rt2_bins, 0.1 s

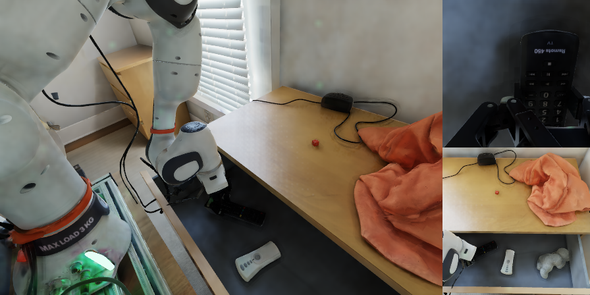R 335 34 -207, 5 -9 -100, 91 42 1, 51. Camera 123 -396 432, 40 68 -61, 79 -60 -16

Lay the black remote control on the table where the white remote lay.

0 128 128 128 128 128 128 224
